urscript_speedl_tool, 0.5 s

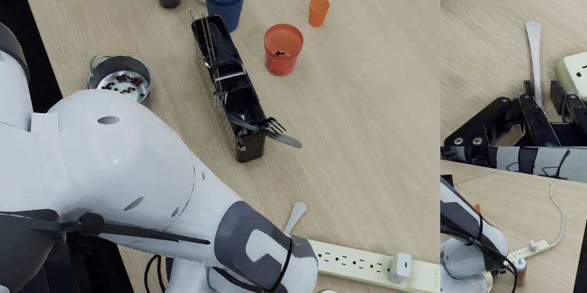R 94 981 260, 43 75 50, 85 -16 -50, 26. Camera 998, 0 91 42, 100 0 0

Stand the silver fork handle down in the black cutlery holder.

speedl(in_tool([0.001, -0.001, 0.000, 0.00, 0.00, 0.00]), a=5)
rq_move(178)
